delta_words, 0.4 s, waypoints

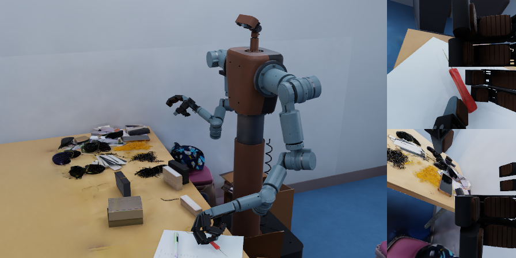R -113 711 2256, -74 61 -28, 35 0 -94, 100, tips -76 -56 119, -104 -169 115, -80 -183 111, -14 -81 61, 5 -92 53. L 58 876 1220, 20 84 -50, -75 -20 -63, 12, tips -69 83 99, -71 111 106, -43 107 97, -12 83 61, 8 91 52. Camera 893, 0 34 94, 100 0 0

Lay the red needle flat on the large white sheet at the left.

R tipaway 0 open 1t500500500m500501500r500500500 L down 5 tipaway 0 close 2i500500500m500499499r500500500l500500500
